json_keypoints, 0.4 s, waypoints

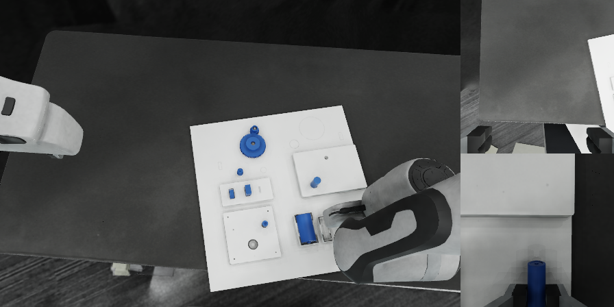R 305 -245 32, 0 0 -100, 19 -98 0, 13. L 329 344 325, 1 1 -100, -3 -100 -1, 78. Camera 150 41 807, 35 1 -94, 3 -100 0
{"right": {"points": [304.4, -244.9, 152.0, 301.7, -228.4, 31.9, 308.0, -261.2, 32.0]}, "left": {"points": [328.0, 342.3, 445.2, 327.7, 295.0, 324.5, 331.1, 392.9, 325.9]}}

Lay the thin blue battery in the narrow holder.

{"right": {"points": [288.3, -195.0, 167.0, 286.5, -185.4, 46.9, 290.2, -205.1, 47.0]}, "left": {"points": [328.0, 341.8, 445.0, 327.8, 294.6, 324.3, 331.2, 392.5, 325.7]}}
